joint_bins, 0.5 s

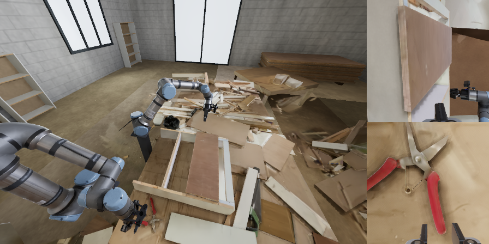R joints -87 -76 -140 -54 90 5, 323 -420 80, -1 0 -100, -3 -100 0, 31. L joints -55 -132 -62 -139 42 67, 643 351 215, -6 -95 -30, 1 -31 95, 0. Camera 623 -551 929, -15 75 -64, 98 19 0

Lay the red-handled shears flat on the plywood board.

129 94 126 165 128 119 90 128 128 128 128 128 128 0
